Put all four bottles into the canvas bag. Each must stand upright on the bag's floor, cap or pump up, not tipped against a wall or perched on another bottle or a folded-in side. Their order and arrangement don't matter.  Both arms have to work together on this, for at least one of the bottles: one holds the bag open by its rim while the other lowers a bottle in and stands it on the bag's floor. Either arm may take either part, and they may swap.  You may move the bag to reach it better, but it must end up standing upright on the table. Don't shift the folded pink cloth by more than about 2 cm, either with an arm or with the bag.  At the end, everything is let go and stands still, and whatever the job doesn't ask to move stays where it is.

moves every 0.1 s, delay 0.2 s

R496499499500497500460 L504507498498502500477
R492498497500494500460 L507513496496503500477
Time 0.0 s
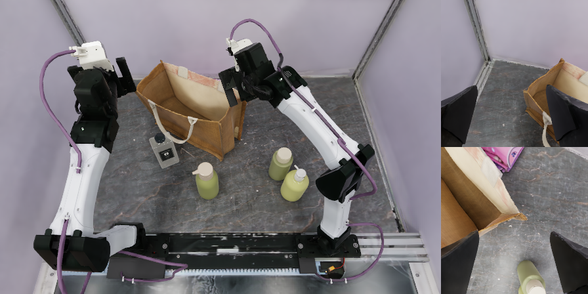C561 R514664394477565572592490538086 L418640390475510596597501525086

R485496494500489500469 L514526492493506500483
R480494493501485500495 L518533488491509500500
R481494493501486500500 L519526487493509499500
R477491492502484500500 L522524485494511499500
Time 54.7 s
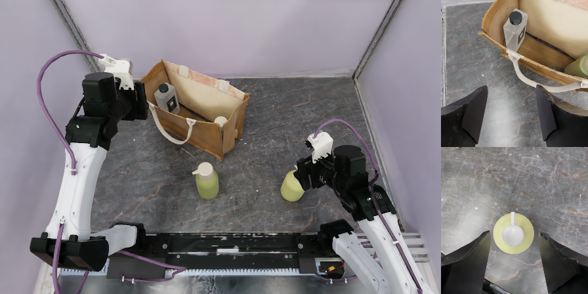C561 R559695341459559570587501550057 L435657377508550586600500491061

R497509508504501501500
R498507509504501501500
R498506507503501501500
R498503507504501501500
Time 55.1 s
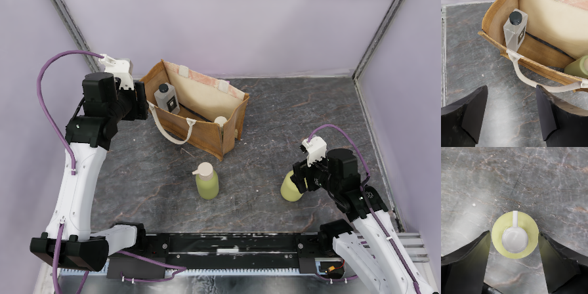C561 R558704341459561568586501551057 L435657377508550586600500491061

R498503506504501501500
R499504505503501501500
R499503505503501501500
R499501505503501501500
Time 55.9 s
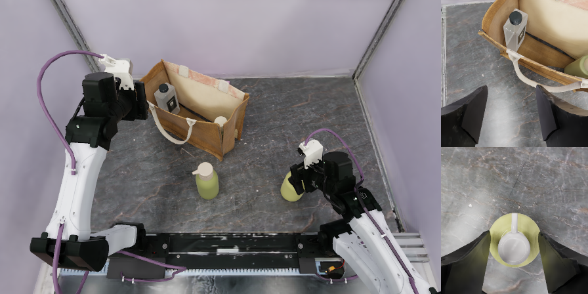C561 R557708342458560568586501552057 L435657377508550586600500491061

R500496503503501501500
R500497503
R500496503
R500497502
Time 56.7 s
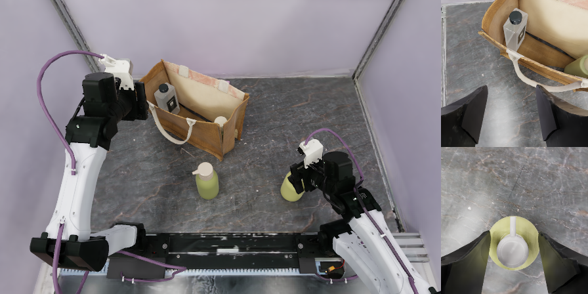C561 R557708343459559570586500551057 L435657377508551586600500491061

hold
hold
R500501499499500500460
R500501499499500499460
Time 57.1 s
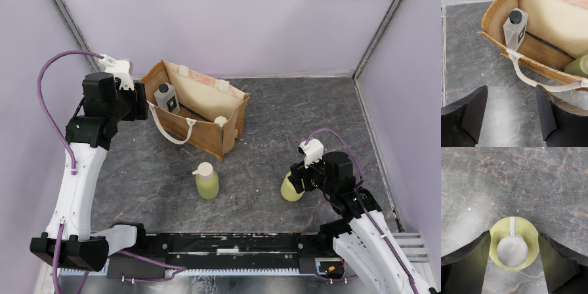C561 R557707343459559570586500551057 L435657377508551586600500491061

R500500499499500499460
R500500499499500499472
R500500500500500500472
R500500499500500500472
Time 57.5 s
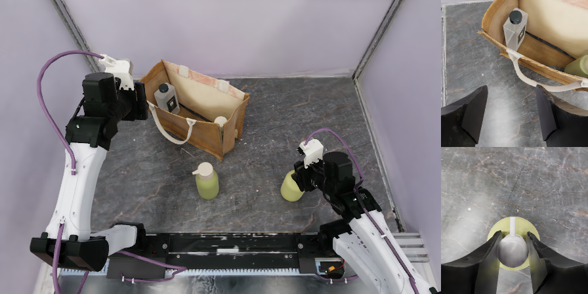C561 R557707343459559570586500551029 L435657377508551586600500491061

R500489500
R499480501
R491463507501498501490
R482446514503497502490
R473428524507495504490
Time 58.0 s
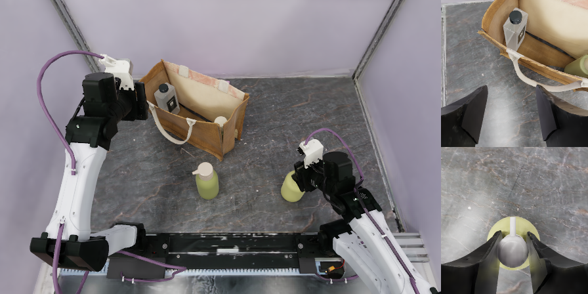C561 R557707342460562568586501550029 L435657377508551586600500491061

R476432525511497505490
R475426528513498507490
R474424528513498507490
R478436524510498506490
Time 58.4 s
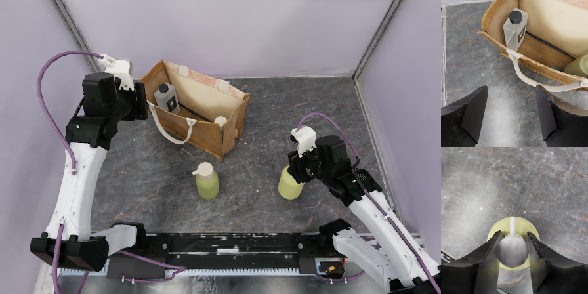C561 R551697345458565563584502555029 L435657377508551586600500491061

R474429527511497507490
R472426526512497507490
R466417528512496507490
R472429524513497507490
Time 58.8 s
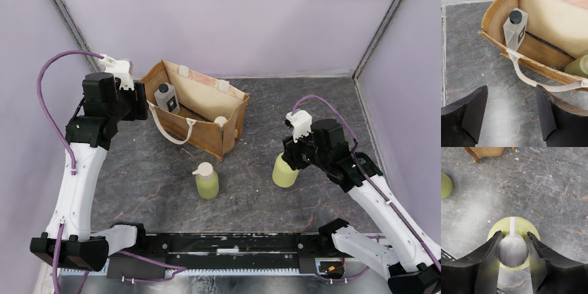C561 R545685351455564563582502557029 L435657377508551586600500491061

R473428523513498508490
R473428522512498508490
R466420527512497508490
R471430524513498509490
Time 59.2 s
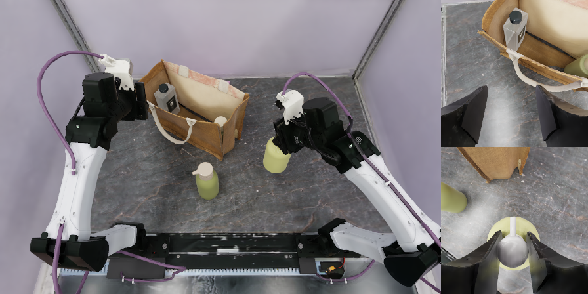C561 R537671356451561562580502561029 L435657377508551586600500491061

R472429522514498510490
R484446513512499508490
R489454511511500507490
R494462508511500508490
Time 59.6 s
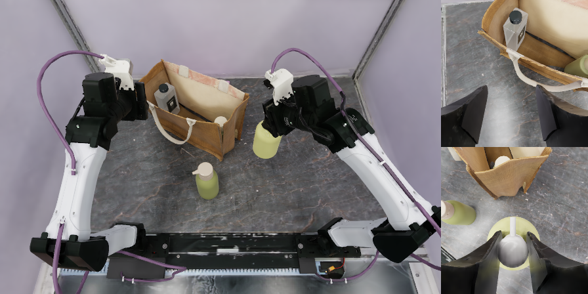C561 R527657363448558562577501563029 L435657377508551586600500491061

R498467505510501507490
R497466505510501507490
R497466506511501508490
R497467506511500507490
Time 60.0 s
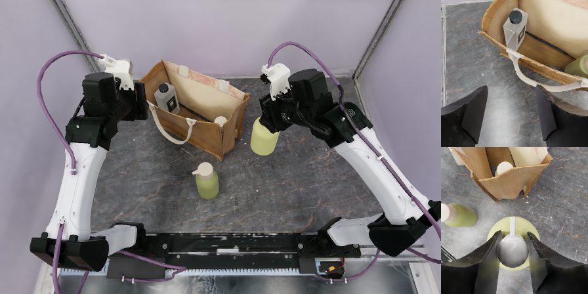C561 R527656363448558562577501563029 L435657377508551586600500491061

R497472505509500507490
R497477504508500505490
R498482503506500504490
R499488501504500503490
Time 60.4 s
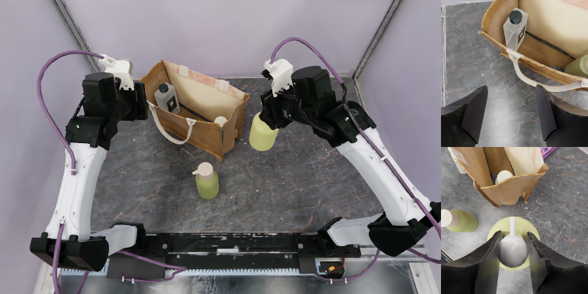C561 R526652364446554565577501563029 L435657377508551586600500491061

R500494499
R501497498
hold
hold
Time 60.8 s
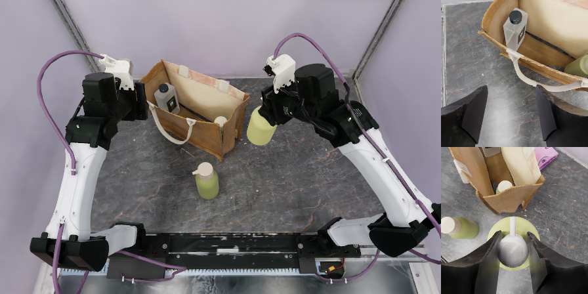C561 R526648365445549567577501563029 L435657377508551586600500491061

R500503500
R500504501
R500504501
R500504501
R500503501
R500503501
R500503500
R496496502500499500490
R493489504
R485475509502497501490
R478464513502496501490
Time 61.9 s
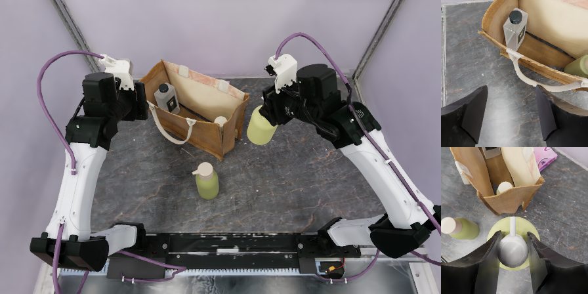C561 R526646365444548568577501563029 L435657377508551586600500491061

R466463519503495502490
R459468522502494501490
R457484523501494500490
R458497524500495499490
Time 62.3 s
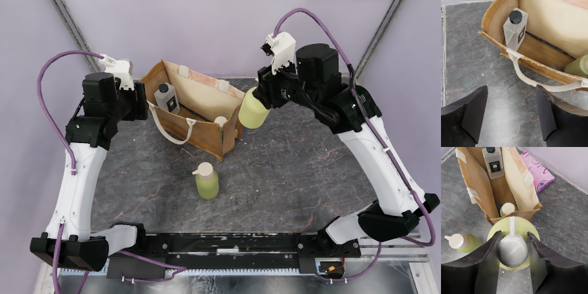C561 R517630371439538569575500566029 L435657377508551586600500491061

R461506524500496499490
R461509525500496499490
R461507526502496500490
R469505520503497500490
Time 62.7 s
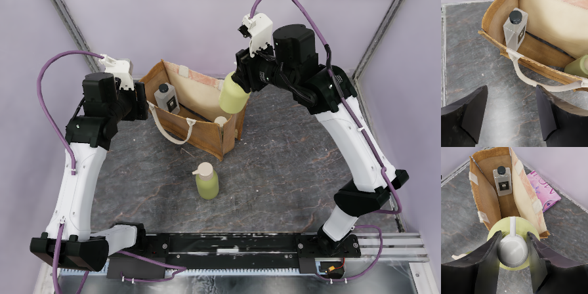C561 R504628379435536567572500570029 L435657377508551586600500491061

R469510520503497500490
R468512520503497500490
R472506518504498501490
R470512520504497500490
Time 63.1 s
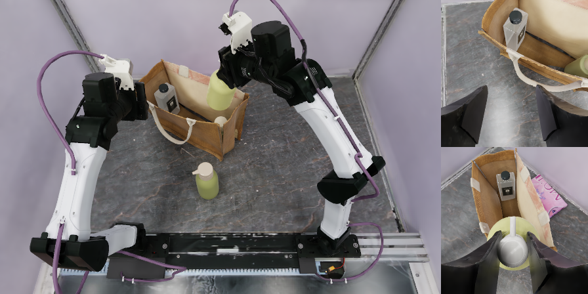C561 R497632384434537565570500571029 L435657377508551586600500491061

R471519519503497499490
R477515515503498499490
R475521515502498498490
R473528515501497497490
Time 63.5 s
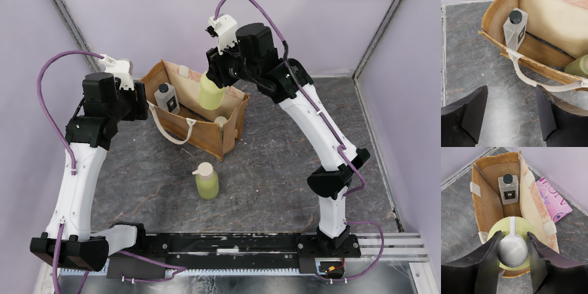C561 R488638389432538563569500573029 L435657377508551586600500491061

R476527514500498497490
R475536515499498496490
R476542515498498495490
R477541513498498495490
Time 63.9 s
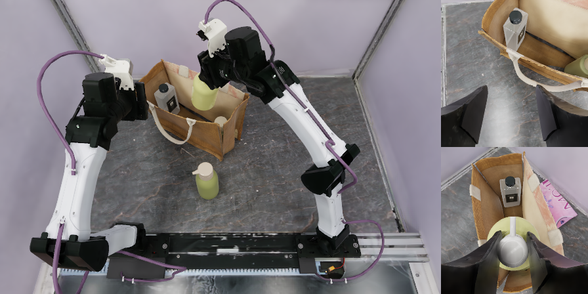C561 R483644392432539562568500574029 L435657377508551586600500491061

R478546514498499494490
R479551514497499494490
R480553514497499494490
R483556514497500493490
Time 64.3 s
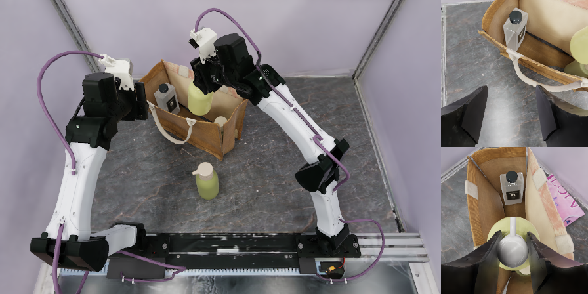C561 R478655396433543560567501574029 L435657377508551586600500491061

R485556514497500494490
R486554513498501494490
R489554513498501494490
R490554513498501495490
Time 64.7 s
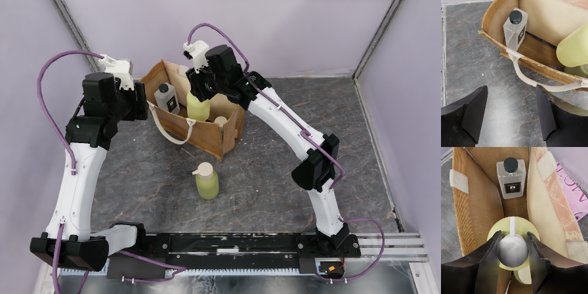C561 R475669399435549558567501574029 L435657377508551586600500491061

R492551511498501495490
R495554511497501495490
R497553511497502495490
R499546510497502496490
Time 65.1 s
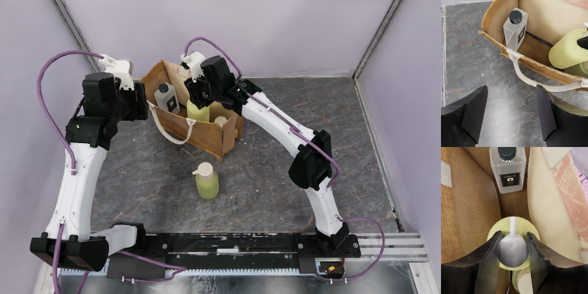C561 R473681401437552558568501573029 L435657377508551586600500491061

R501543509497502496490
R502539508497502496490
R503535507497502496490
R503532506497502496490
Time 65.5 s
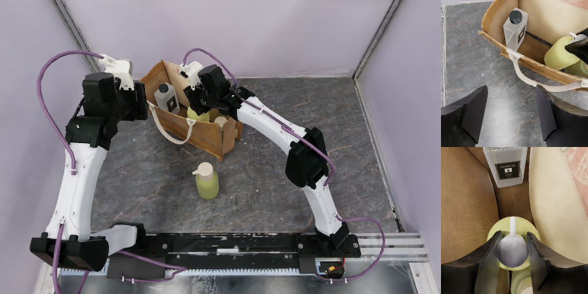C561 R472691403439555557569501573029 L435657377508551586600500491061

R504531505497502497490
R505531504497502497490
R506530503498502497490
R506529502498502497490
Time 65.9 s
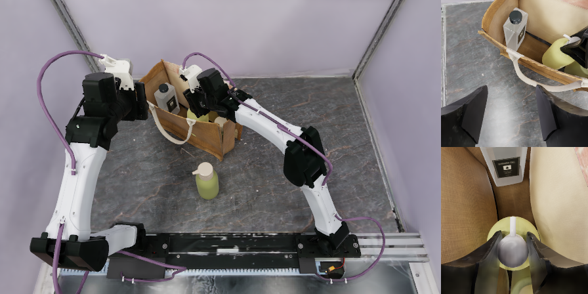C561 R471696404439556557569501573029 L435657377508551586600500491061

R506525503498502497490
R506523503498501497490
R505521503498501498490
R505520503498501497490
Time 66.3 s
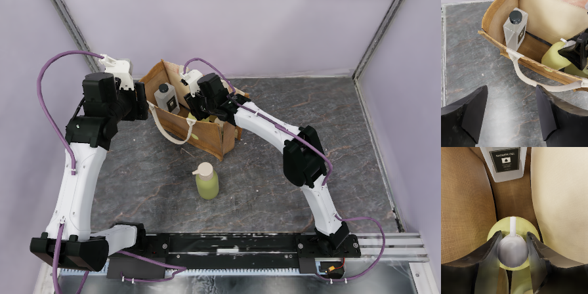C561 R471700404440557557569501572029 L435657377508551586600500491061

R506521502498501497490
R507520501497501497490
R507520501497501497490
R507518501497501496490
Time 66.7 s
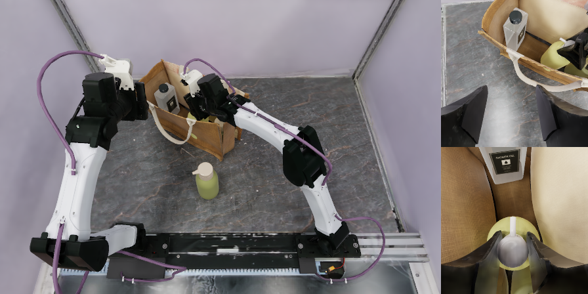C561 R471701404439555557569501572029 L435657377508551586600500491061

R507517501497501497490
R506516501497501497490
R506515501498501497490
R504510500
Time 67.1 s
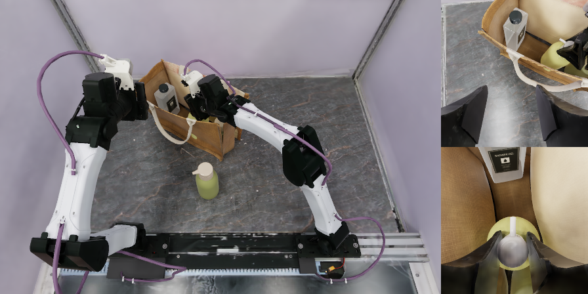C561 R471703405440556557569501572029 L435657377508551586600500491061

R502505499
hold
R499497499
R499497499
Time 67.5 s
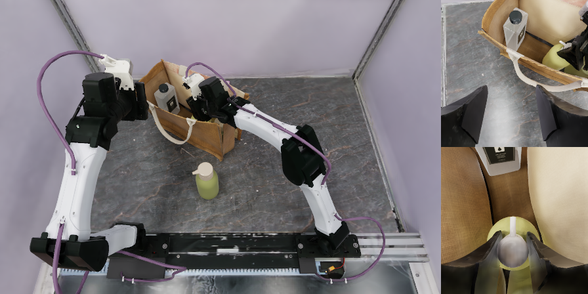C561 R473706405442559556570501571029 L435657377508551586600500491061

R499497500
R499497499
R499497499
R499497499
R499497500
R500497500
R500497500
R500497500500500500515
R499497500500500500515
R500497500500500500514
R502502498
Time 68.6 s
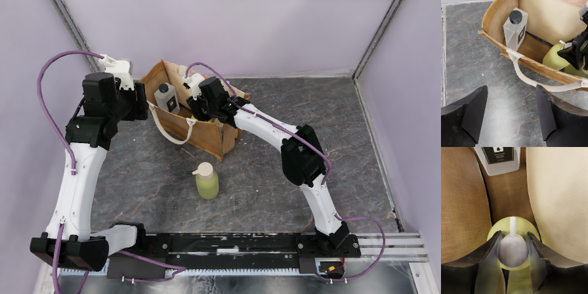C561 R472705406442557558570500571041 L435657377508551586600500491061

R505509495497500497500
R505511494496500496500
R505511494496500496500
R505511494496500497500
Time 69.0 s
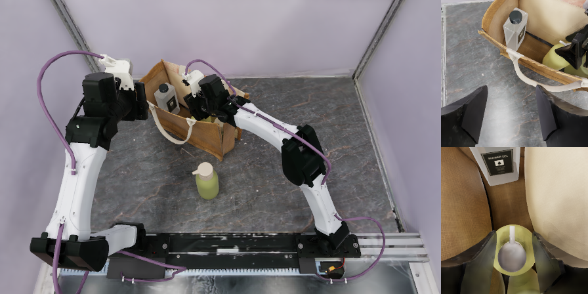C561 R471703407440555559570500571042 L435657377508551586600500491061

R504509495497500497500
R503507496498500498500
R502505497
R502504499
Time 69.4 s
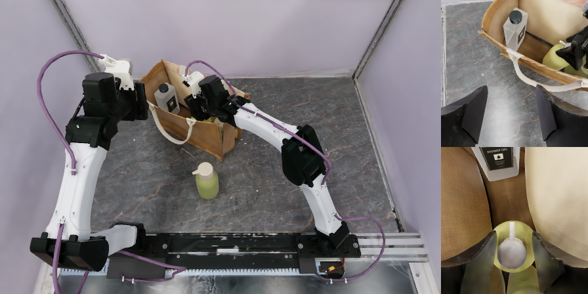C561 R472704406442557558570500571042 L435657377508551586600500491061

R501503499
R500503499
R500503499
R501502500
R501502500
hold
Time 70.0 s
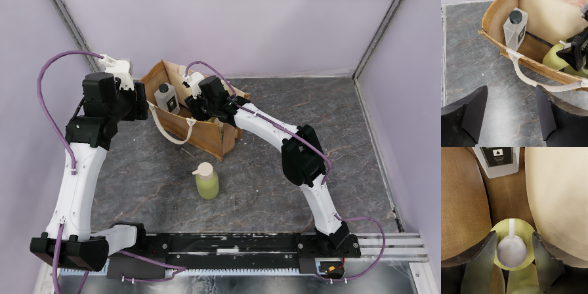C561 R473705405442558557571500571042 L435657377508551586600500491061

hold
R499498500
R499497501
R499497501
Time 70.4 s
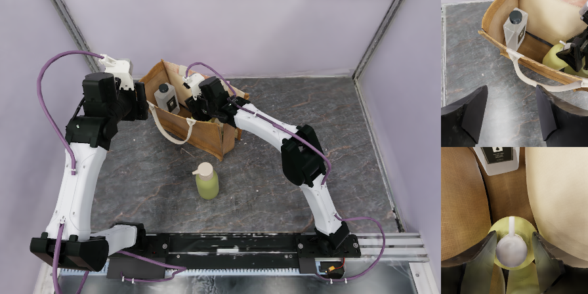C561 R473706405443559557571500571042 L435657377508551586600500491061

R500488500 L507502497500503500515
R501478499 L514505494499506500515
R503464498501499502500 L524509489499510500511
R505449497502500503500 L532510484499513501500
R505443497503500504500 L533507483500514501500
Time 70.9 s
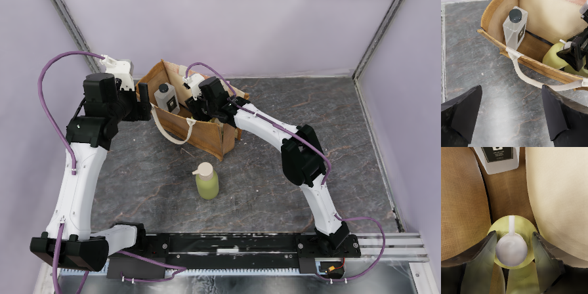C561 R473706405443560556571500571042 L435659376508552585600500490075

R510438494503500504500 L535505482500516500500
R516441493502501504500 L535507482500516500500
R521446493500501503500 L538511481499518500500
R528452492500503502500 L541512480499519501500
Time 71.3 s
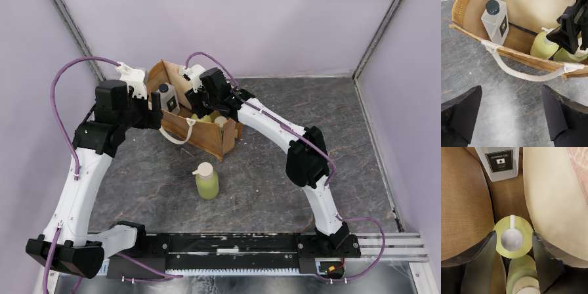C561 R475691403442557558570500571042 L446662371520554582597500476075

R533456492500504502500 L540510480500519500500
R537460489499504501500 L540509480500519500500
R539465485499505501500 L539509480501519500500
R540475483498505500500 L539509480501518500500
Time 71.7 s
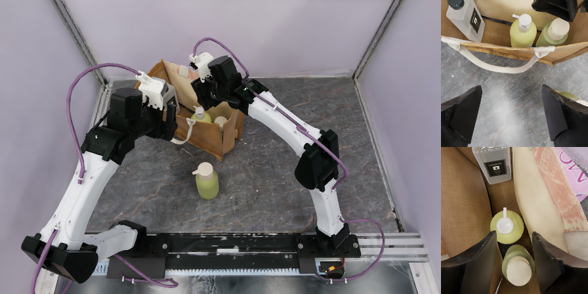C561 R483677402442554562573499569042 L457668365533557575592500460075

R540484481496506500500 L539509480501518499500
R540488481496506500500 L538511479501518499500
R541489482497507500500 L537512479501519499500
R542489482497507500500 L537512478501519499500
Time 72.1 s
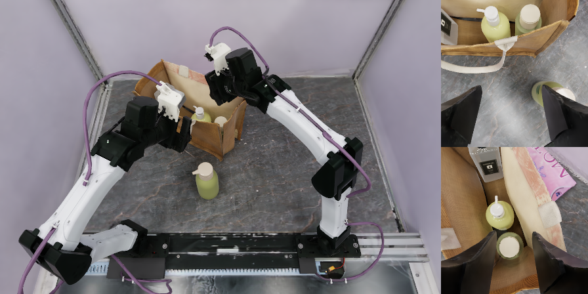C561 R495667396444552565576499565042 L468672360544559568584500445075

R543490481498508500500 L535515477500519500500
R542491481498508500500 L533519476500518500500
R542496480498508500500 L530523475500518500500
R542498479497508500500 L524529475500517501500
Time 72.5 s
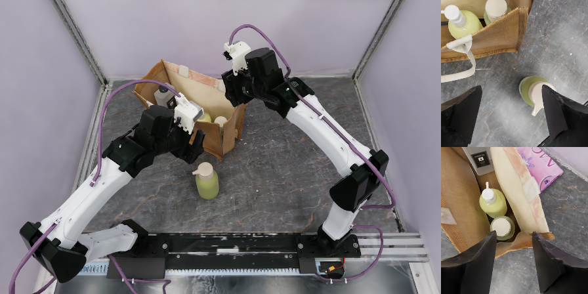C561 R508661390448551568579499561042 L478679353554561558573500432075

R542502479497508500500 L519529475500516501500
R542503479497508500500 L515529476501514501500
R541505478497508500500 L512516484502511499500
R540506478497508500500 L510505491503508498500
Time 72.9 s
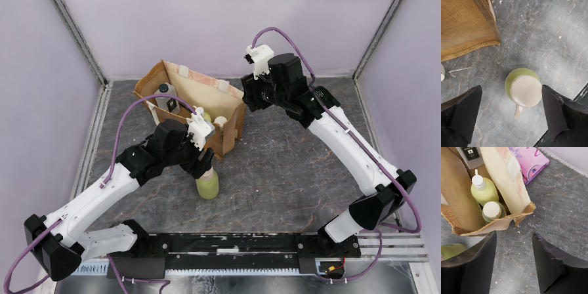C561 R519658384452550572583499556042 L482689347558565548564499423076

R537507479497507500500 L508495498503505497500
R527509486496506500500 L507493499503504497500
R522510489496505500500 L506494497502504497500
R517512492495504499500 L505495497502504497500
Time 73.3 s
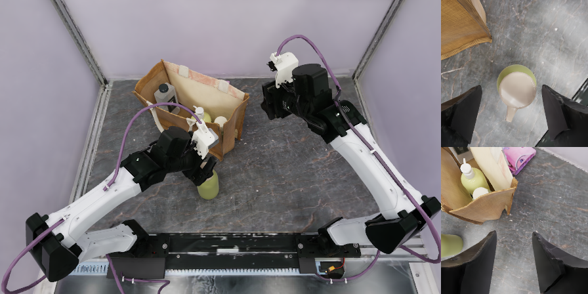C561 R533655375457548576587499550042 L484693344560566546560500420076

R516515492495504499500 L505495497501503498500
R515513493495504499500 L503497497
R512512494496503500500 L502500498
R510511496496503500500
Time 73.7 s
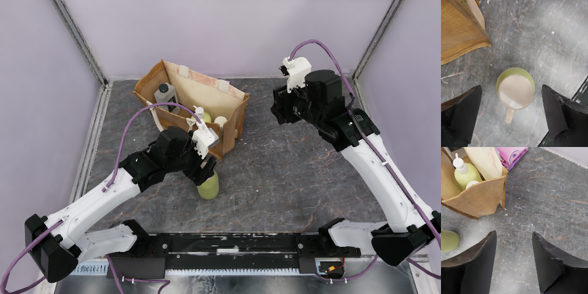C561 R538655371459548578588499547042 L485692344563564545558500419076

R509512498496502500500
R507511498495502500500
R507511498495502500500
R506511498495501500500
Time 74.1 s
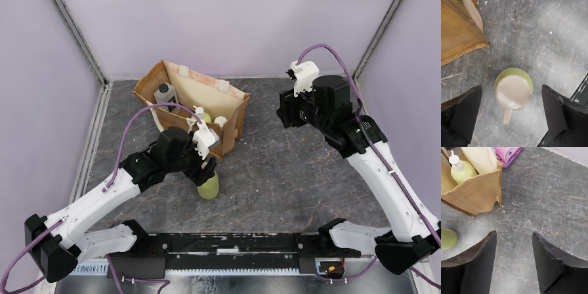C561 R542655370461547579590499544042 L485692343563564545558500418076

R504511499495501500500
R501512501495501500500
R498512502495500499500
R497513503495500499500
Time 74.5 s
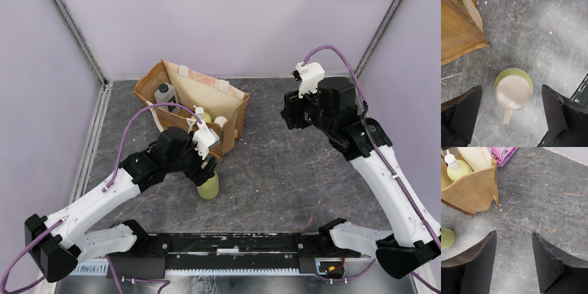C561 R544655368463547580590499543042 L485692343563564545558500418076

R497512503495499500500
R497512503495499500500
R497512503495499500500
R498510503496500499500
R499509503497500500500
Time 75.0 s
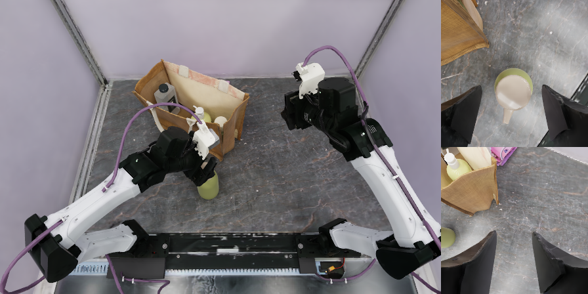C561 R544655368463548580590499543042 L485692343563564545558500418076

R499505502
hold
R500497501
R500497501
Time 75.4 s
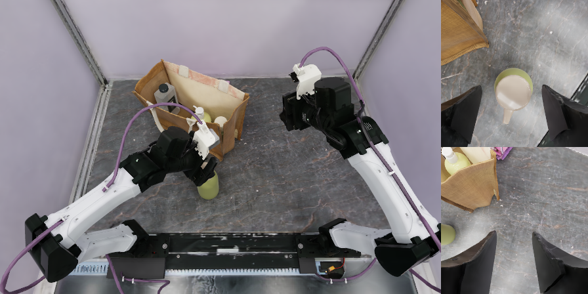C561 R544659369463551578590500543042 L485692343563564544558500418076

R500497501
R500497501
R500497501
R500497501
R500497501
R500497501
R500497500
R500497500 L502509502
R499497500 L504516504
R499497500 L505519504
R499497500 L505524504
R499497500 L503525502
R499498500 L503522502
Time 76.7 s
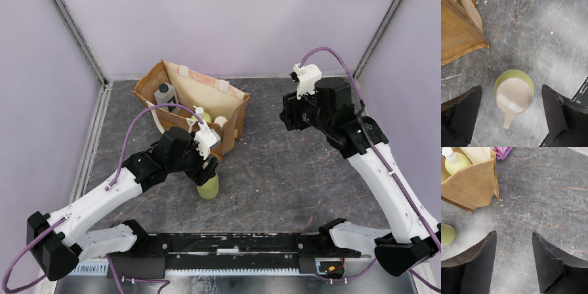C561 R544659369463551578590500543042 L486694344563564544558500418076

R499497500 L502520502
R499498500 L503517502
R499498500 L502517502
R499498500 L501517501
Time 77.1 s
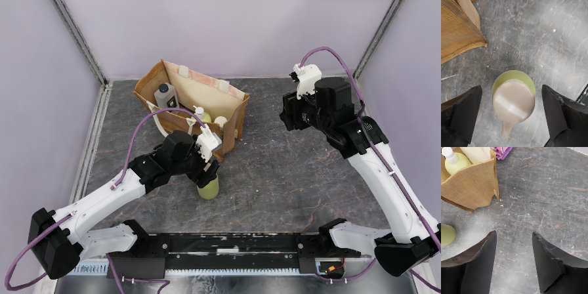C561 R544659369463551578590500543042 L487699345563564544558500418076

L501518501
L500516500
L500513500
L500510500
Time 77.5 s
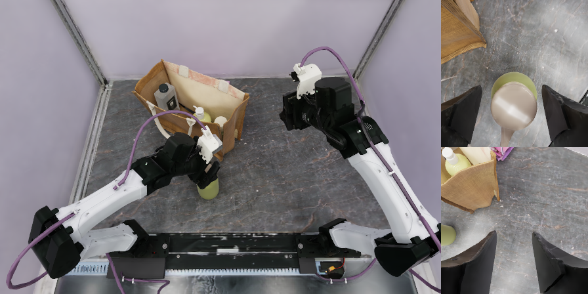C561 R544658369463550578590500543042 L487701345563564544558500418076

L500509500
L499510499
L499509499
L499506499
